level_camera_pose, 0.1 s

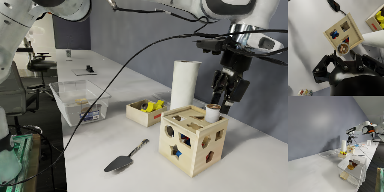R 226 181 483, -17 99 -1, -5 0 100, 60. Camera 359, 1 31 95, 100 -5 0
R556545371483599499495500600060

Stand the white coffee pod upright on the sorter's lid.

R556545371482598499496500600060
